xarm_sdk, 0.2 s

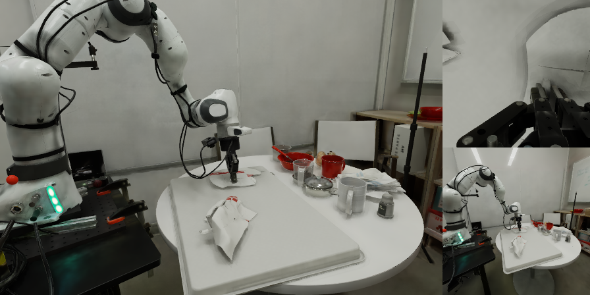R 582 -28 55, -7 -21 -97, 33 92 -22, 9. Camera 63 -800 459, 50 82 -28, 84 -53 -5
arm.set_servo_cartesian([581.5, -28.5, 54.6, -167.2, 0.4, 160.6])
arm.set_gripper_position(89)

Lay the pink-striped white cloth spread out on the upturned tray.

arm.set_servo_cartesian([556.1, -37.6, 62.8, -174.4, 0.1, 162.1])
arm.set_gripper_position(4)
